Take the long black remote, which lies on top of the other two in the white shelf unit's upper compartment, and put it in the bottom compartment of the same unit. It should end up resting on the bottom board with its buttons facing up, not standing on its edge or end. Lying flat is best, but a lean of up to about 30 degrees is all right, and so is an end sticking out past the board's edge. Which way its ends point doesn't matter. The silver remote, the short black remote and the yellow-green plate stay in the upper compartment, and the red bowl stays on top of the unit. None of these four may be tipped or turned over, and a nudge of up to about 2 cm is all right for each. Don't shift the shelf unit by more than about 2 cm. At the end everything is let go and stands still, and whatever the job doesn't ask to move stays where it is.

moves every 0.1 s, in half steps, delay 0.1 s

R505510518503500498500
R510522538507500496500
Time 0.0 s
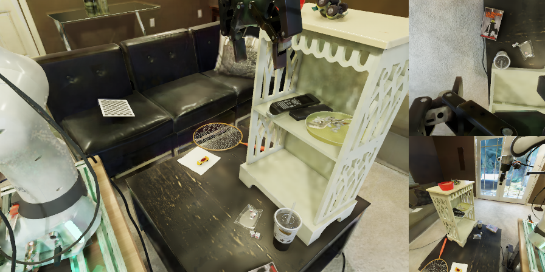C536 R522543347518598490449518584084e393474326

R518536562510500494500
R522546583513500491500
R522550590515500490500
R523550592517500489500
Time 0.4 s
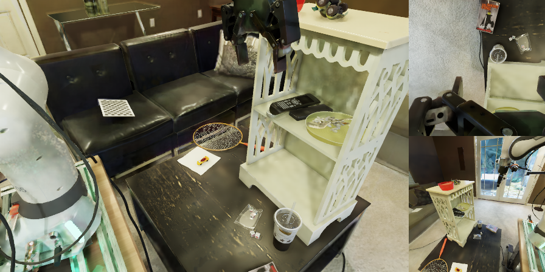C536 R525548356521598495448516584084e396474326

R522550590517500489500
R522550590517500489500
R515538571513502491500
R516538573513502491500
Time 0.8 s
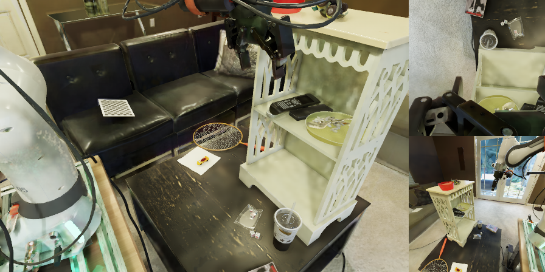C536 R528556368526596501448513585084e400472327

R518538576515502490500
R522542586517500489500
R516536570515500493500
R516538573515500493500
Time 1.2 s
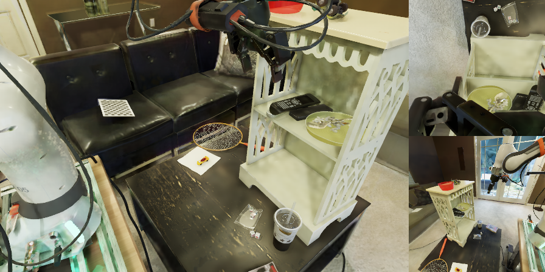C536 R531561379531595507448510585084e404471329

R518540576515502493500
R521544584515502490500
R516538570513502491500
R517540572515500493500
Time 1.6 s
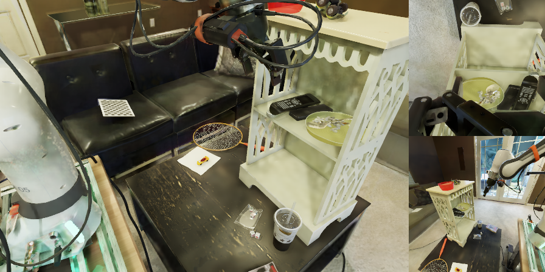C536 R534567389535593513449508585084e410470332

R518540576516500492500
R521544584516500492500
R515536569513502494500
R517540572513502494500
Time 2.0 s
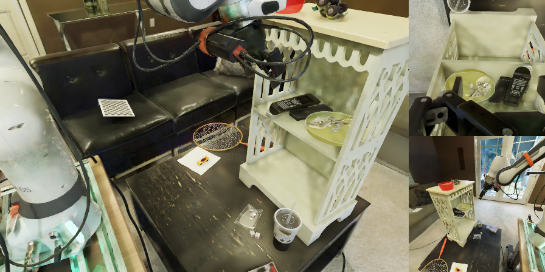C536 R536573399538590519448504585084e417470336

R521540577513502491500
R523542585517502489500
R519536571515502493500
R520540573513500494500
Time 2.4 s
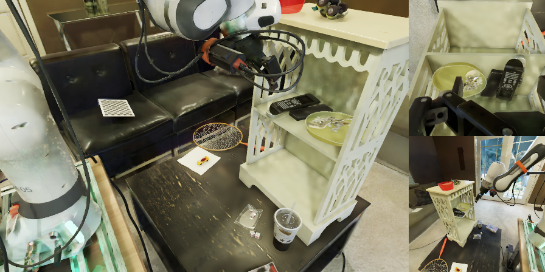C536 R539579409542587524448501585084e425470342

R525538576513500491500
R530540588515500490500
R526534574513502494500
R526534571513502494500
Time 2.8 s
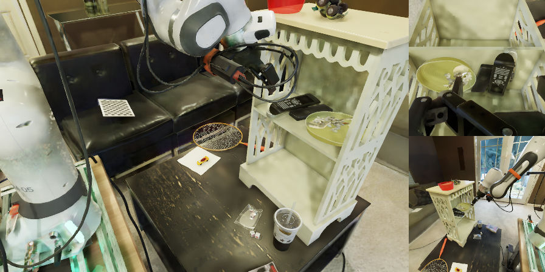C536 R540585419545584530447498585084e432471348

R529530567512502492500
R528526563512500492500
R525524558509498492500
R524520549507498493500
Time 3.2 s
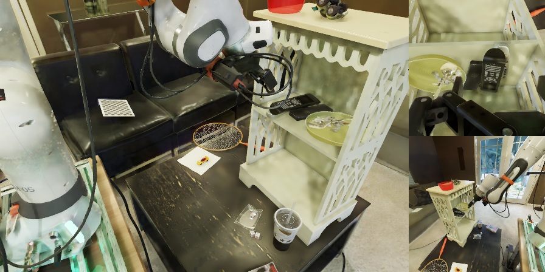C536 R542589428548581534448495585084e439473354

R524512530504500495500
R522508524504500495500
R520506523504500495500
R518504524504498495500
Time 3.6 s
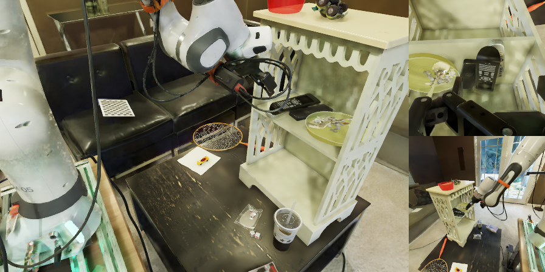C536 R544592431549580535448494585084e443475358

R514506526504498495500
R513506525
R515506524
R513504520504500495500
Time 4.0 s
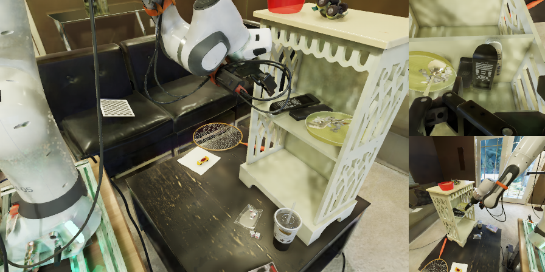C536 R545593434550579537447494585084e445477359

R511502517
R510500512
R509498511
R508496509
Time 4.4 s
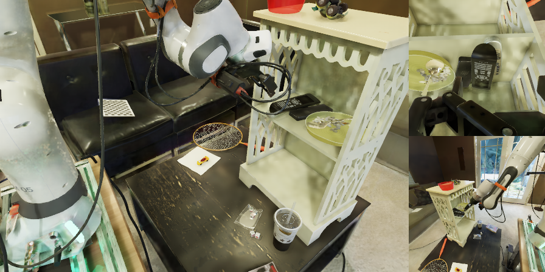C536 R545594435550578537447494585084e447477361

R506494510
R505496508
R503498505
hold
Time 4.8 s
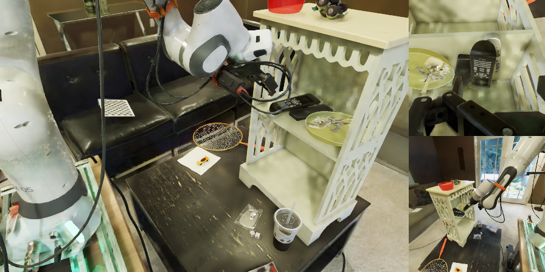C536 R546593436551577538447493585084e447478361

hold
hold
hold
hold
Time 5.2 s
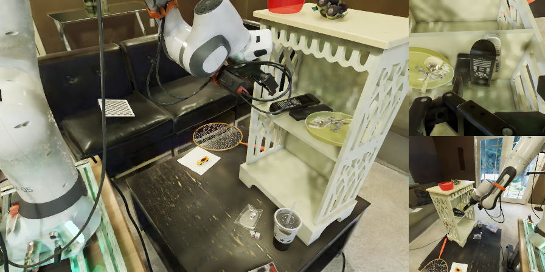C536 R546593436551577538447494585084e448478361

R510512505
R522524512
R540544522501498502500
R557560530
R553552523
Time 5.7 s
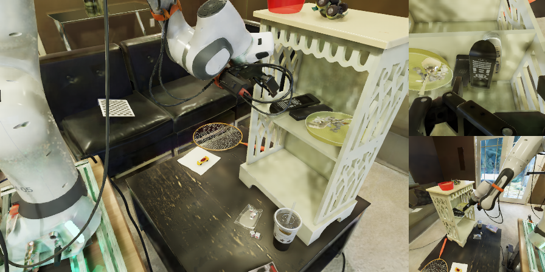C536 R549597438551577538447493585084e452481363

R559556526500494500500
R563558531500494500500
R555548527500494500500
R553546528
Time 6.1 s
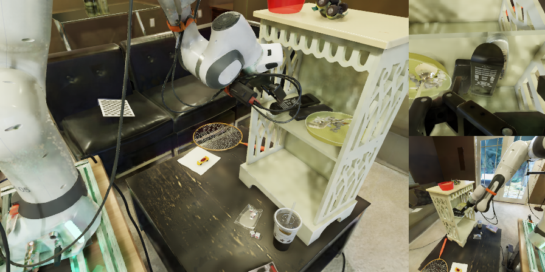C536 R557606442550578539446493584084e461487367

R551544527
R545538526
R541534524
R540532522
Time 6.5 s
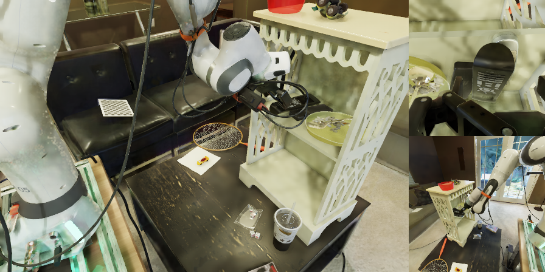C536 R563611445549578539446492584084e467493370

R537530521
R536528520
R535528521
R529522515
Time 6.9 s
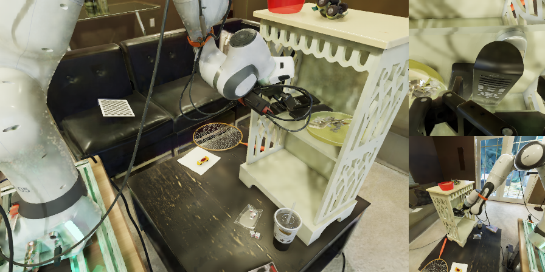C536 R567615448550577540446492584084e471498372

R521518510
R513510506497494499460
R508506502497494499460
R504502500498496501460
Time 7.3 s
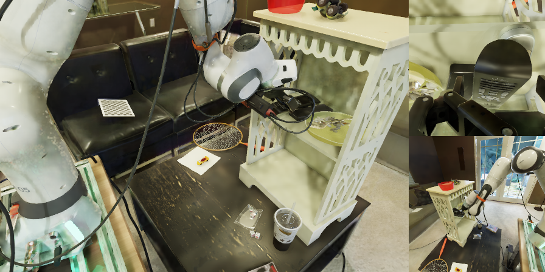C536 R569617450550577540445492583074e473501373

R504502495498496501460
R502500496498496501460
R502502496498496501460
R501502497498498501460
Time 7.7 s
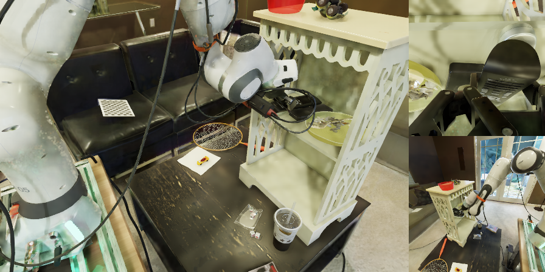C536 R570617450550577541444493582052e473501373

R501502497499500503460
R499502498499502503460
hold
hold
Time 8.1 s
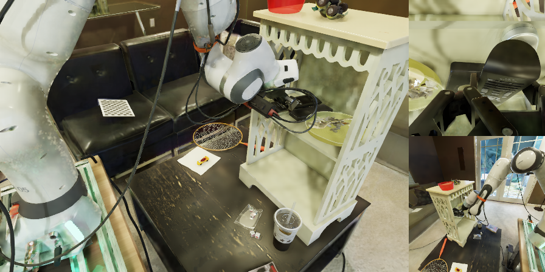C536 R570617450549577541443493582052e474501372

hold
hold
R494486494
R490472492
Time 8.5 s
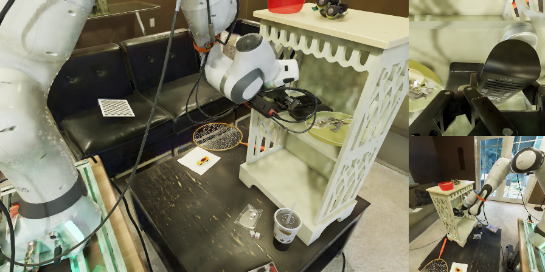C536 R570617450549577541444492582052e473501372

R475450480
R460430471
R447420462
R436420455
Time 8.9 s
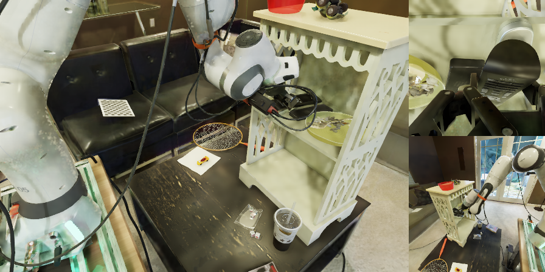C536 R569614449549577540444492583052e472498371

R445438462
R455456470
R468470480
R477478486
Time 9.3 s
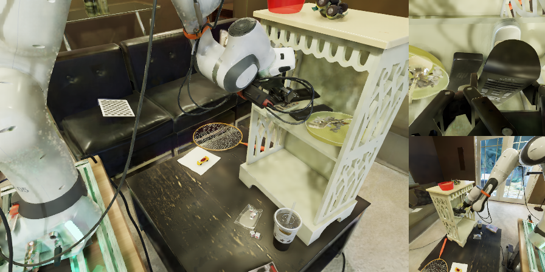C536 R564607445549578540445492583052e466492368

R482482490
R485480491
R487480494
R492482495
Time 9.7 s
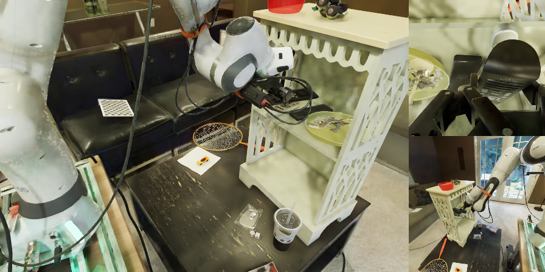C536 R562606444548578540445492583052e465490367

R495488496
R499496498
hold
R504504502
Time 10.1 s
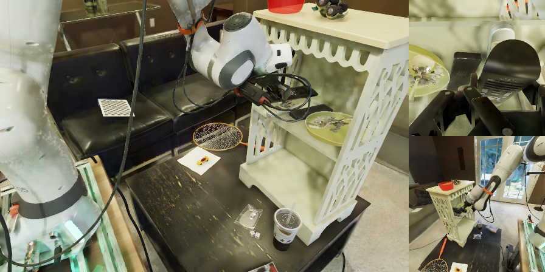C536 R561605444549578540444492583052e464489366

R505504504
R505502504
R505502504
R505502504
R505502504
R505502504
R505502504
R505502504
R505504504
R505502504
